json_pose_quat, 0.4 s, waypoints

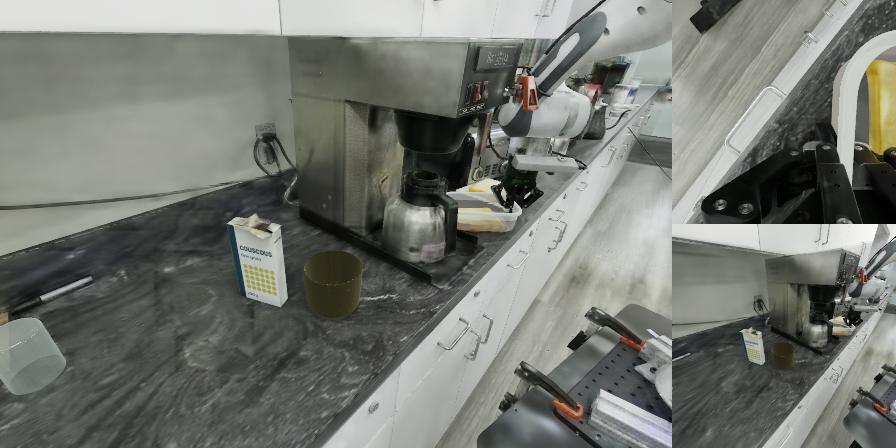R 472 -184 20, -9 14 -99, 62 79 5, 6. Camera 53 634 438, 75 -46 -48, -53 -85 -1
{"arm": {"position": [0.472, -0.184, 0.020], "rotation": [0.064, -0.324, -0.943, -0.051], "gripper": 0.006}}

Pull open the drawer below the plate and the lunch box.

{"arm": {"position": [0.450, -0.170, 0.019], "rotation": [0.051, -0.478, -0.875, -0.067], "gripper": 0.000}}
